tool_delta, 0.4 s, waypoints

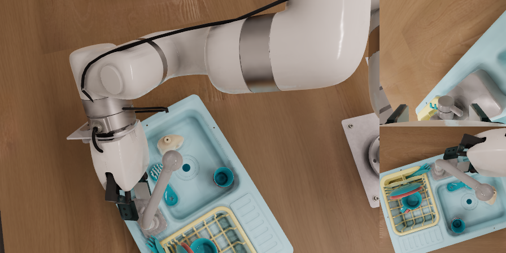R -100 660 7, 17 59 -79, 27 74 61, 54. Camera 832, 0 97 23, 100 0 0

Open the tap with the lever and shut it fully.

R510500519500500500499
